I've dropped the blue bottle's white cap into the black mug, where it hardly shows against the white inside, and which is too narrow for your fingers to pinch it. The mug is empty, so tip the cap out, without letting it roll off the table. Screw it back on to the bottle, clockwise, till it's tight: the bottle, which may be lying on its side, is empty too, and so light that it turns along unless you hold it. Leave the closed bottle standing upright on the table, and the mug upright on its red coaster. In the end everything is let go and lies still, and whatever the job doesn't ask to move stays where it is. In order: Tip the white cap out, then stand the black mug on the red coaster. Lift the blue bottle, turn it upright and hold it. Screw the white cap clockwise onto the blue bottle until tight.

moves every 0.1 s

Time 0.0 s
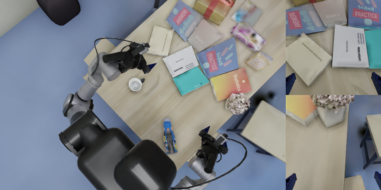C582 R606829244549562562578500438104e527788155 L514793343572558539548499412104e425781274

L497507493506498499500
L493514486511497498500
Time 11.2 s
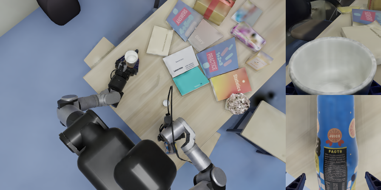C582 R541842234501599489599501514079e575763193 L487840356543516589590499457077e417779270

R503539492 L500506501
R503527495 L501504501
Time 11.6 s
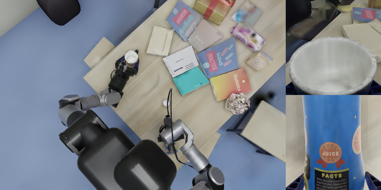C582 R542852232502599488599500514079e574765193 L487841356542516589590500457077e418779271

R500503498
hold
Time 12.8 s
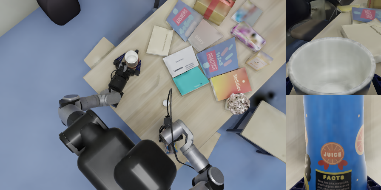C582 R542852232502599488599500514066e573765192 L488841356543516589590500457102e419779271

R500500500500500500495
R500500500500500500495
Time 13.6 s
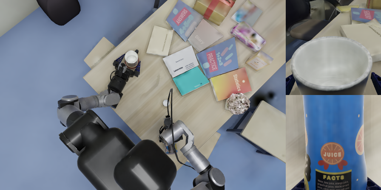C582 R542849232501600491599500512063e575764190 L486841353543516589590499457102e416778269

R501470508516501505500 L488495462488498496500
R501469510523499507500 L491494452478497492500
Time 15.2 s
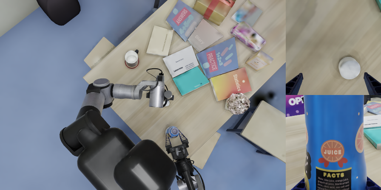C582 R543835247470513595595500530063e567768139 L531839293512599511599489492083e459776289

R503514503506501502500 L532496481488493513495
R503510501 L523497486491494510495e547480502
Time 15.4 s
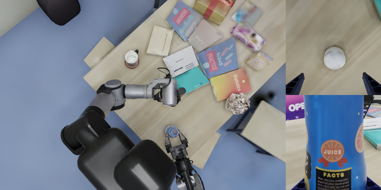C582 R544837247470510595596501530063e565771142 L538838289503600502600497497079e471774288

R503503501 L510499494495496506495e523485506
R501503500 L503499502500499502495
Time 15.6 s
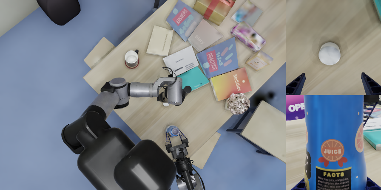C582 R544837247470509595596500530063e565771142 L540838288501600500600499499076e475771289

R500503500 L499501500500500501495
R500503500 L499500499500500500495
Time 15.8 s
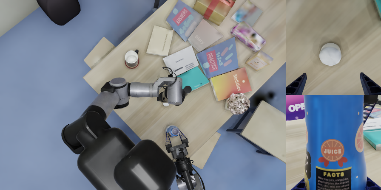C582 R544837247470509595596500530063e565771142 L539838288500600500600500499073e475771289

R501503500 L500500499500500500495
R501503499 L500500500500500500495
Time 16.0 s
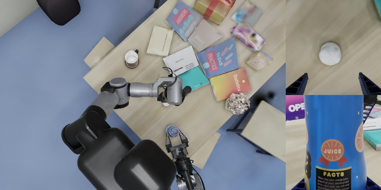C582 R544837247470509595595500530063e565771142 L539838288501600500600499499069e475771289

R501503499
R500503499
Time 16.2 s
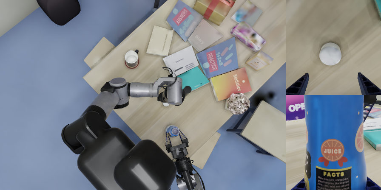C582 R544837247470509595595500530063e565771142 L539838288500600500600500499067e475771289

R500502499
R501502499
R501502499
R500502499
R500502499
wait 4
L498510499
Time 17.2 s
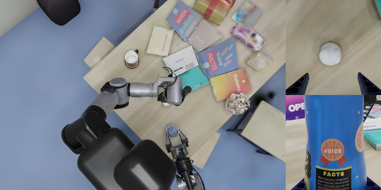C582 R544837247470509595595500530063e565771142 L540839288501600500600499499067e475771289

L497519498
L495529497
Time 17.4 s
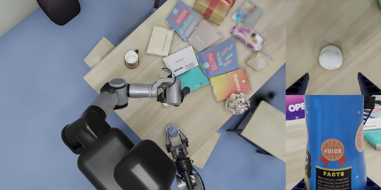C582 R544837247470509595595500530063e565771142 L539843288501600500600499499067e474772288

L496533497e499502498
L496529498e500500499
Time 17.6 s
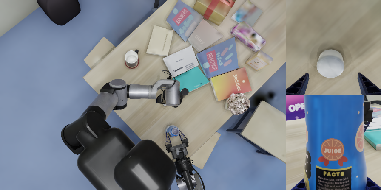C582 R544837247470509595595500530063e565771142 L538850287501600500600499499067e474773288

L497523502
L500515501
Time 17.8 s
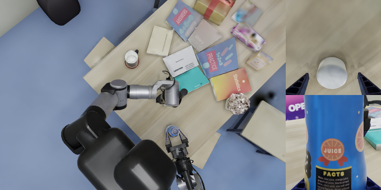C582 R544837247470509595595500530063e565771142 L538854288501600500600499499067e474773287

L499509499
L499504500
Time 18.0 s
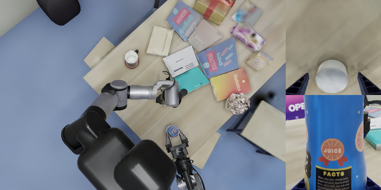C582 R544837247470510595595500530063e565771142 L538855288501600500600499499067e474773287

hold
hold
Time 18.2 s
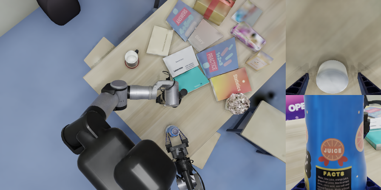C582 R544837247470510595595500530063e565771142 L538855288501600500600499499067e474773287

hold
L500501499500500500460
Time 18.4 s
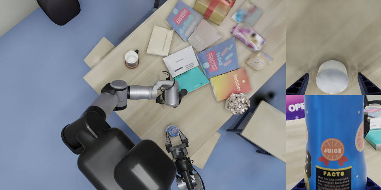C582 R544837247470510595595500530063e565771142 L538855288501600500600499499060e474773287

L500501499500500500460
L500500500500500500460
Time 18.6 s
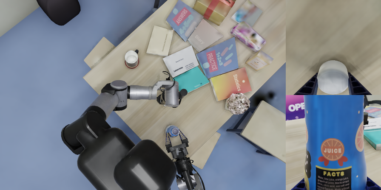C582 R544837247470510595595500530063e565771142 L538855288501600500600499499040e474773287

L500500500500500500461
L500500500500500500461
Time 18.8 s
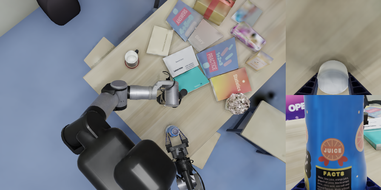C582 R544837247470510595595500530063e565771142 L538855288501600500600499499040e474773287

L500500500500500500461
L500486499499498499490
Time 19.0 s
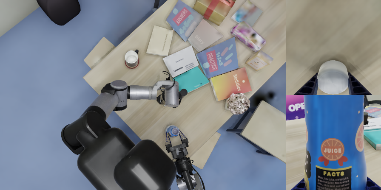C582 R544837247470510595595500530063e565771142 L538854287500600500600500499040e474773287

L500472497499497499490
L504454490497489495490
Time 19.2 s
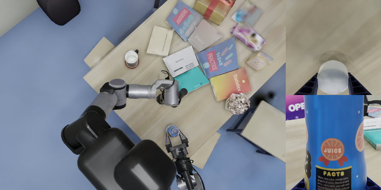C582 R544837247470510595595500530063e565771142 L538847286502600499600498505040e472773288

L506441482494482492490
L505437478496483494490
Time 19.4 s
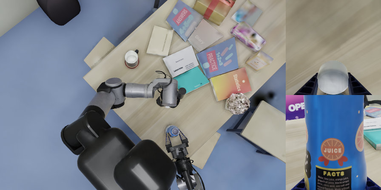C582 R544837247470510595595500530063e565771142 L538835282506600495598495519040e470773290

L505438475498485497490e506489510
L506439470499488499490e518476518
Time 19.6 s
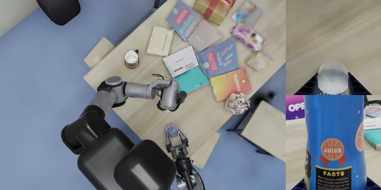C582 R544837247470510595595500530063e565771142 L539823276508599494595494531040e472770292

L504440472501490501490
L506443466502490502490
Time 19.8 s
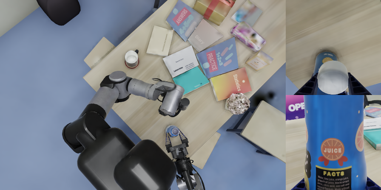C582 R544837247470510595595500530063e565771142 L540810269507600494592496540040e478761296

L506447463504489503490e541443514
L509457455504487504490e547448498
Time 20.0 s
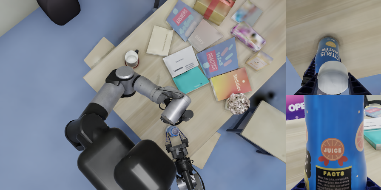C582 R544837247470510595595500530063e565771142 L541800260504600496587498549040e487751298

L512465450504485504490
L510481455503487503490
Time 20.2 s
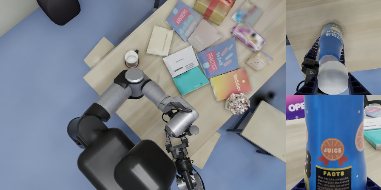C582 R544837247470510595595500530063e565771142 L544794249501600499581500558040e496744294

L509493466502490502490e526480481
L504500484501495501490e512487492
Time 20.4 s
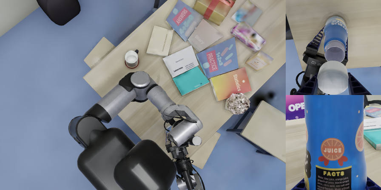C582 R544837247470510595595500530063e565771142 L545793244500600499577500563040e500741291

L502500497
hold
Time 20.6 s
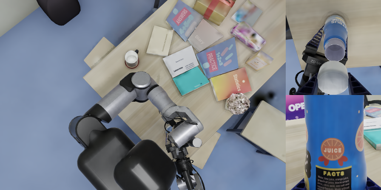C582 R544837247470510595595500530063e565771142 L545793243500600500577500564040e501740290

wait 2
L498509504
L497518507
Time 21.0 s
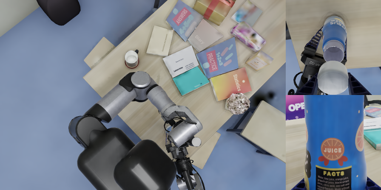C582 R544837247470510595595500530063e565771142 L545796244501600500577499564040e500741291

L496522505e493498509
L498521503e495493508
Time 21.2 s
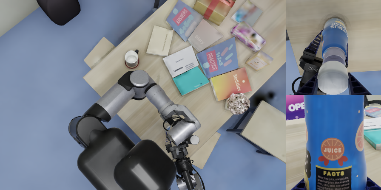C582 R544837247470510595595500530063e565771142 L545800245500600500577500564040e498741293

L499515503
L499511501
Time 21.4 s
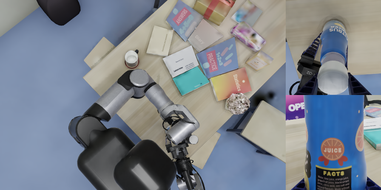C582 R544837247470510595595500530063e565771142 L544803245500600500577500564040e498740294

L500508500e501490503
L500507500e502486504
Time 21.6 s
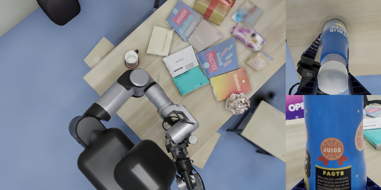C582 R544837247470510595595500530063e565771142 L544805245500600500577500564040e498739294

L500504502
hold
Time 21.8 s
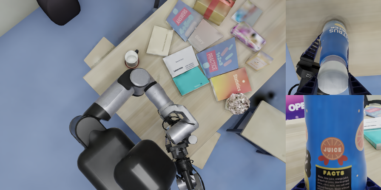C582 R544837247470510595595500530063e565771142 L544805245501600500577500563040e498737295

hold
hold
L500503501
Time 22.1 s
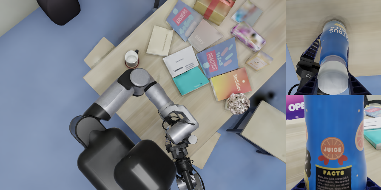C582 R544838247470510595595500530063e565771142 L544806245500600500577500563040e498738295

L500505501
L500504501500512500490
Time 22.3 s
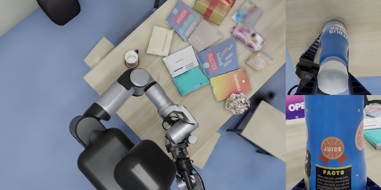C582 R544838247470510595595500530063e565771142 L544807245500600500580500560040e498737295

L500502500500525500490e502490501
L500501500500536500490e504488500
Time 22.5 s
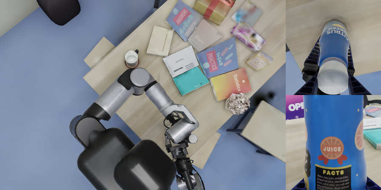C582 R544838247470510595595500530063e565771142 L544807245501600500591500541040e498736295

L501500501501544500490
L501500501501546500490
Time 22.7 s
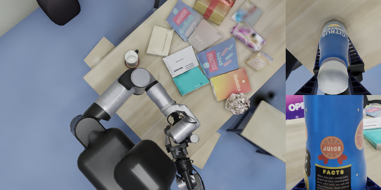C582 R544838247470510595595500530063e565771142 L545807246501600500600499507040e499734295

L500500500500546500490
L501499499500546500490
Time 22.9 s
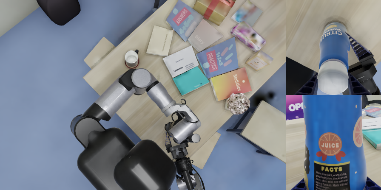C582 R544837247470510595595500530063e565771142 L545807246500600500596500472040e500733294

L502499499500546500490
L501499498500546500490
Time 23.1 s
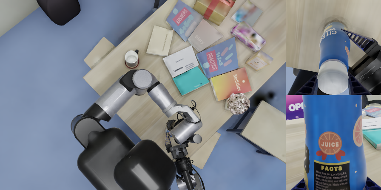C582 R544837247470510595595500530063e565771142 L545808246500600500580500440040e501732293

L501499498500546500490
L501500498500546500490
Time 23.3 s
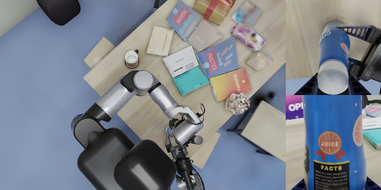C582 R544838247470510595595500530063e565771142 L545808245501600500554500416040e502731292

L500500499500546500490
L500500499500546500490
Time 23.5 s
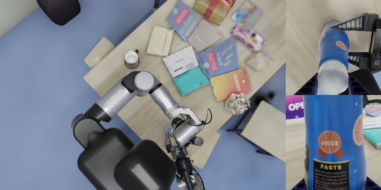C582 R544838247470510595595500530063e565771142 L545808245501600500522499402040e502731291

L500501499501546501490
L499501498500546500490
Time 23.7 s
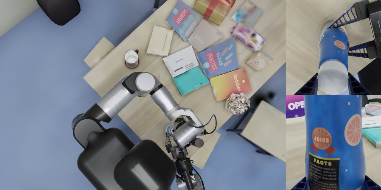C582 R544838247471511595596500530064e565771142 L545808245500600500487500401039e503730291

R500497501 L499500498500546500490
R500497502 L499500498500547500490
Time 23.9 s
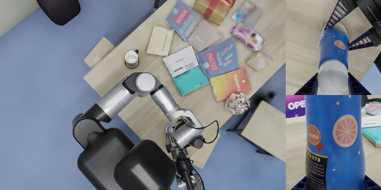C582 R544839247471511595596500530064e565771142 L545808246500600500454500411039e503729290

R499497502 L500500497500547500490
R499498502 L499500495499547500490
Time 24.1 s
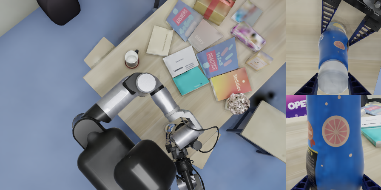C582 R544839247471511595596500530064e565771142 L545808246500600500426500433039e504728290

R499498502 L499500495499547500490
R499498501 L499500496499538500490e499504500
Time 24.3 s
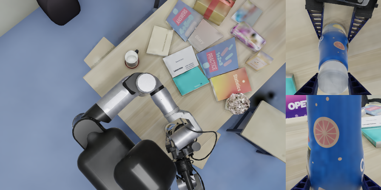C582 R544838247470511595596500530064e565771142 L545808245500600500408500461039e504728290

R500498501 L499500497500529500490e499505501
L499500496499516500490
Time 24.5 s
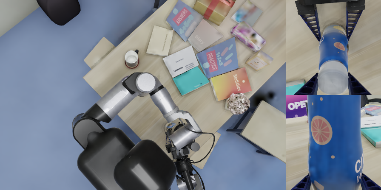C582 R544838247471511595596500530063e565771142 L544808245500600501403500477039e503729290

L500500496499504500490
L500500497
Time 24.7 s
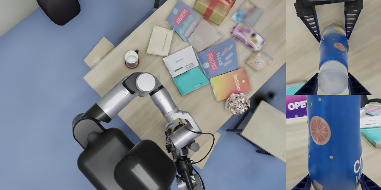C582 R544838247471511595596500530063e565771142 L544808245500600501402500479039e503729290

L500500497
L500500497
L500500497
L500500497
L500500498
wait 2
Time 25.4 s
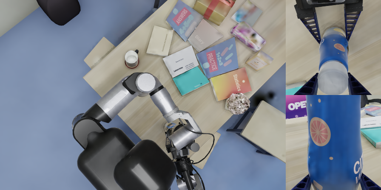C582 R544838247470511595596500530063e565771142 L545808245500600500402500479039e504729290

hold
R500500500501500500540 L500500499500501500529
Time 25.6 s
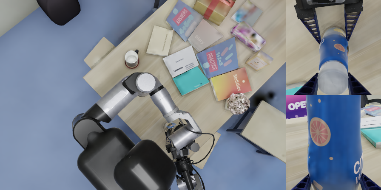C582 R544837247470510595595500530069e565771142 L545808244500600500402500480041e504729290

R500500500501500500540 L500500499500501500529
R501504499499501500528 L500500501500500500525
